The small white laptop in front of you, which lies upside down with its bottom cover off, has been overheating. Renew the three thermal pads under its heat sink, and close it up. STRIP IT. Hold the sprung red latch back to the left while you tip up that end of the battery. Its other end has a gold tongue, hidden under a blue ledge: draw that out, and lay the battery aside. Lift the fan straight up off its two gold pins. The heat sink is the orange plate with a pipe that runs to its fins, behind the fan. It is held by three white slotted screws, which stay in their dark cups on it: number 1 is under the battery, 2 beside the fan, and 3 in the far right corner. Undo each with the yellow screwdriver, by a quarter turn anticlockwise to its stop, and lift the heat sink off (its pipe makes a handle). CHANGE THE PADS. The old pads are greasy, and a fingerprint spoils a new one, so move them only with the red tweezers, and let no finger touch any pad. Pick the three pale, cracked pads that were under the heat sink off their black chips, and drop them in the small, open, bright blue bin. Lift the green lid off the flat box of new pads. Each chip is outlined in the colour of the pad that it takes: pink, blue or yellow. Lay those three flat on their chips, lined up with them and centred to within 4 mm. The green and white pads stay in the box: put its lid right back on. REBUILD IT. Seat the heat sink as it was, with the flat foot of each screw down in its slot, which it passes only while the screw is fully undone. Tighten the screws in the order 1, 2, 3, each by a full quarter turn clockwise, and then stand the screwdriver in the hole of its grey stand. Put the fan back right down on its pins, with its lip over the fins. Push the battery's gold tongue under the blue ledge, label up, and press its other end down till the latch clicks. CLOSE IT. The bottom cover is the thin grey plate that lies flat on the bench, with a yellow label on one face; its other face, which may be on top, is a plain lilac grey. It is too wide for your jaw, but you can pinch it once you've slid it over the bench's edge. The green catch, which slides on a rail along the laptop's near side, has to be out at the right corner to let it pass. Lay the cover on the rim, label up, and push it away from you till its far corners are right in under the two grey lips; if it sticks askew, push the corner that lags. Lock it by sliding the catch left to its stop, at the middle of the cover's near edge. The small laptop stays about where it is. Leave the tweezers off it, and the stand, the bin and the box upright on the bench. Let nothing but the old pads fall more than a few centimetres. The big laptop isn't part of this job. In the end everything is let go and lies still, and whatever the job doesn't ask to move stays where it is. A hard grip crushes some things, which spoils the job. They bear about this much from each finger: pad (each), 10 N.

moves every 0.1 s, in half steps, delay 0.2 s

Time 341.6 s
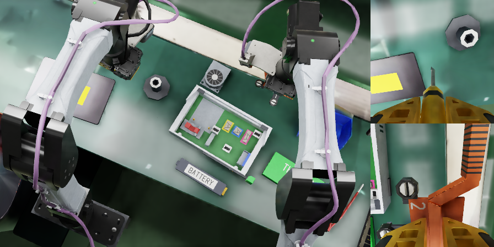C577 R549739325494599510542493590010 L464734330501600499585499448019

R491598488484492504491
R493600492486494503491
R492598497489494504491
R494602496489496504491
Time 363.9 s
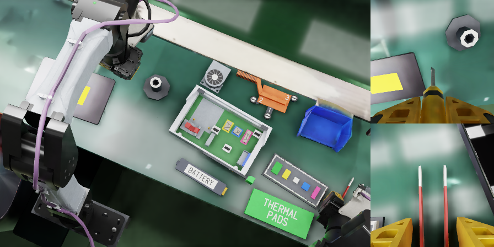C577 R592766262540571558582501442036 L464734330501600499585499448019

R500500500500500500492
hold
hold
hold
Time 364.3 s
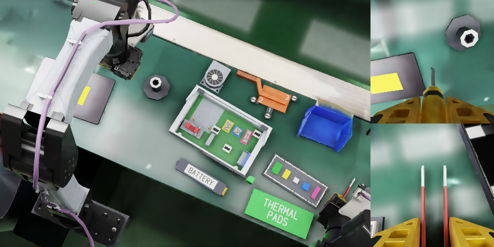C577 R592766262540571558582501442022 L464734330501600499585499448019

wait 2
R500490500
R500478500
R500470500
R501464502
R503470503
R504478505
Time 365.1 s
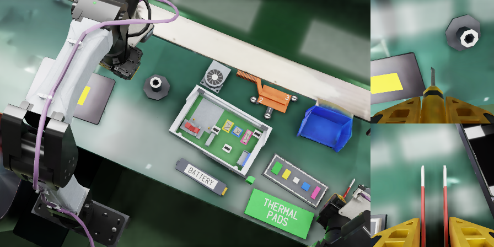C577 R591764261540571558582501442022 L464734330501600499585499448019

R507480506
R508478510
R511476511
R511474513
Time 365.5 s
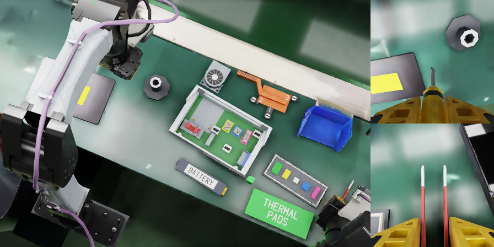C577 R590764260539573557582501442022 L464734330501600499585499448019

R511476511
R504488505
hold
hold
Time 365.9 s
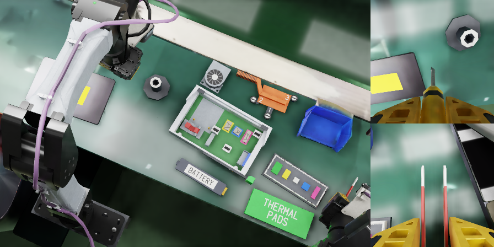C577 R592761262540571558582501442022 L464734330501600499585499448019

hold
hold
hold
R501484502
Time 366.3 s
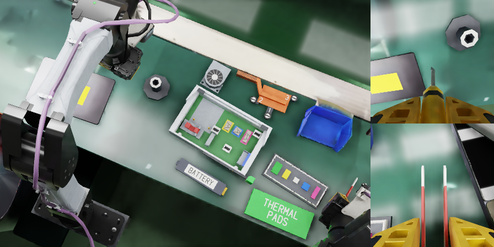C577 R592761262540572557582501442022 L464734330501600499585499448019

R501470502
R497442503
R493424505498500501500
R460438513488500509500
R429462521479500517500
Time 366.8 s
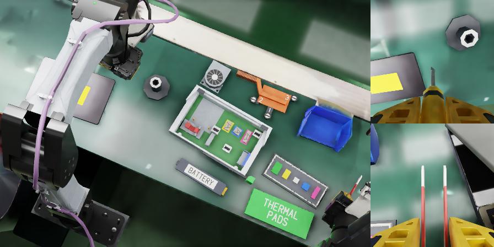C577 R593752263542569560582500442022 L464734330501600499585499448019

R389496530469500525500
R377510526461506528500
R375512527459512527500
R382512528456518524500
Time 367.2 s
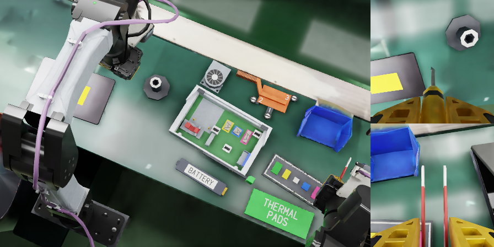C577 R577743273531575558587501451022 L464734330501600499585499448019

R388512526455520522500
R392510525456520519500
R397508523457520517500
R401508521458518514500
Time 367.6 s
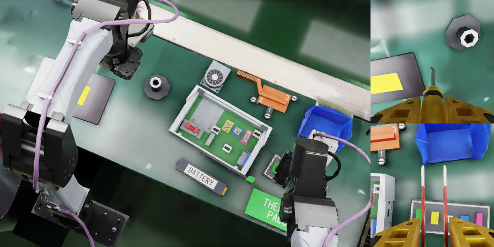C577 R555741283519588544588504453022 L464734330501600499585499448019

R408510516459516511500
R414512510461514511500
R420514505461510511500
R423516502462508513500
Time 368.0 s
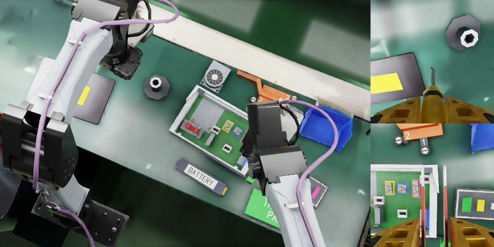C577 R537738293513594532587504451022 L464734330501600499585499448019

R428520498464506512500
R433522494465504509500
R444530487467504509500
R452538486468502506500
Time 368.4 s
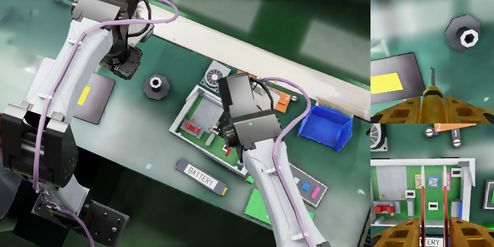C577 R527737299508597525586506450022 L464734330501600499585499448019

R466552479472502504500
R474560478473502502500
R484566474477502500500
R489568476481502501500
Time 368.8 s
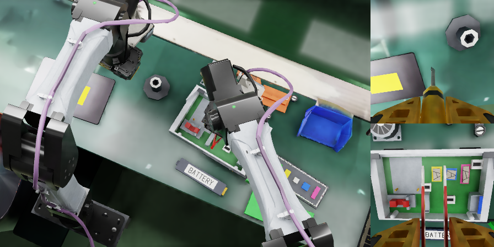C577 R520739301504598517586505449022 L464734330501600499585499448019

R493570477485502499500
R495576476485502499500
R496572478485502499500
R495566481487502499500
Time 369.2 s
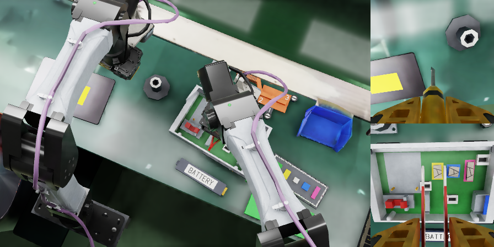C577 R519744300504599515586504449022 L464734330501600499585499448019

R495558481487502499500
R494550479487500499500
R495546476485500499500
R496546474484500498500
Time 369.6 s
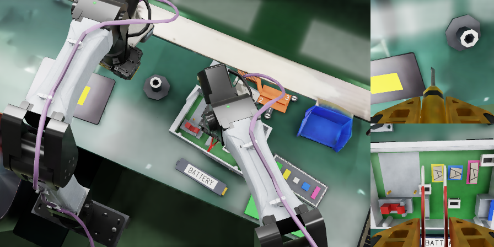C577 R519747301504599515585505448022 L464734330501600499585499448019

R496546474484500498500
R496546474484500498500
R497540475485500499500
R498522484491500499500
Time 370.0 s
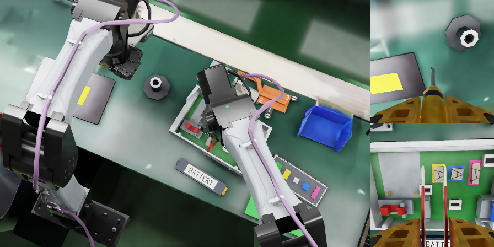C577 R519750299504599512586503448022 L464734330501600499585499448019

R500506494
hold
hold
hold
